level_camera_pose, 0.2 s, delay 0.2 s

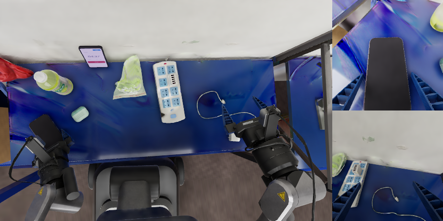R 307 629 42, -21 58 78, 97 0 26, 101. L -343 857 -83, -40 71 58, 82 1 57, 95. Camera 870, 12 99 3, 99 -12 0
R577657261479558578597500526101 L414714229460571558582501557095

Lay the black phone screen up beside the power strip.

L414715230460571558582501557091
